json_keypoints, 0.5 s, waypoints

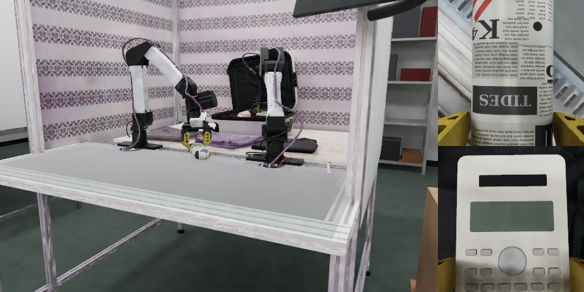R 499 -99 116, 47 10 -88, 15 -99 -3, 80. L -16 9 34, -34 -30 -89, -67 74 1, 60. Camera -1213 -687 312, 88 44 -20, 45 -89 0
{"right": {"points": [442.6, -111.6, 220.9, 491.8, -50.2, 117.4, 506.5, -148.8, 114.0]}, "left": {"points": [25.2, 45.1, 140.6, -43.0, 38.8, 34.2, 11.1, -20.5, 33.3]}}

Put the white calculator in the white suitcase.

{"right": {"points": [456.3, -109.7, 157.2, 509.5, -56.9, 52.3, 518.5, -150.4, 51.9]}, "left": {"points": [25.3, 44.9, 140.6, -40.9, 36.4, 34.2, 9.2, -18.4, 33.3]}}
